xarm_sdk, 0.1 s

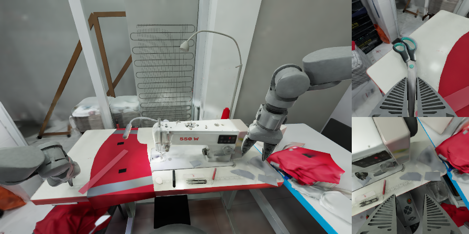R 309 -313 195, 15 -6 -99, -36 -93 0, 69. L 329 509 48, 42 40 -82, 69 -72 0, 21. Base. Camera -117 26 630, 87 -3 -50, -3 -100 1
right.set_servo_cartesian([309.2, -313.4, 195.4, 179.8, -9.4, -21.3])
right.set_gripper_position(490)
left.set_servo_cartesian([328.6, 508.5, 47.6, 179.8, -35.3, 43.7])
left.set_gripper_position(148)
base.move(0.0, 0.0, 0.0)

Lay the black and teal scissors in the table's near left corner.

right.set_servo_cartesian([309.1, -313.4, 195.4, 179.7, -9.5, -21.2])
right.set_gripper_position(494)
left.set_servo_cartesian([329.1, 508.7, 48.0, 179.7, -35.4, 43.7])
left.set_gripper_position(73)
